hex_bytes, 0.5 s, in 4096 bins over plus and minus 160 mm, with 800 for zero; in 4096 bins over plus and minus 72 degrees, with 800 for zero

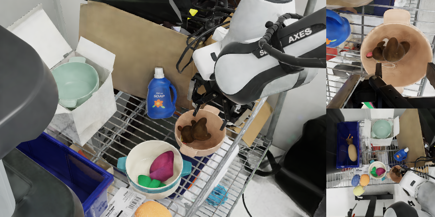R 104 774 598, -22 98 -1, 87 19 -45, 64. Camera 872, 0 78 63, 100 0 0

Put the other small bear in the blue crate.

8077FA9578057FB806493
